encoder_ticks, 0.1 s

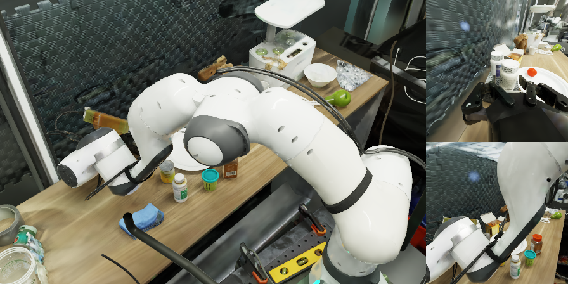R joints 32 58 0 -80 -76 104 -44, 712 168 94, 49 -80 -33, -85 -52 0, 62. Camera -209 529 995, 58 -41 -71, -58 -82 0
2410,2704,2044,1140,1179,3231,1543,62

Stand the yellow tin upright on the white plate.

2418,2692,2050,1137,1193,3210,1540,68
